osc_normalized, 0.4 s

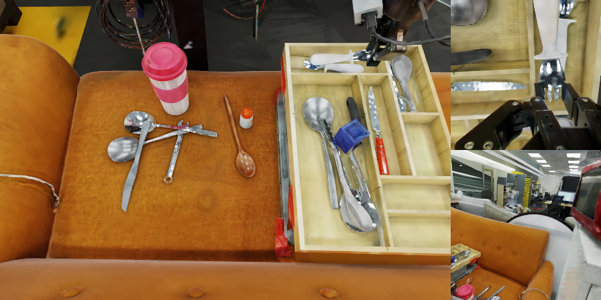R 392 349 201, -6 5 -100, -97 25 7, 27. Camera 776 -18 634, -45 7 -89, 17 99 0

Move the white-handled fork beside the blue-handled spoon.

[-0.032, 0.024, -0.011, 0.012, 0.000, 0.068, 1.00]
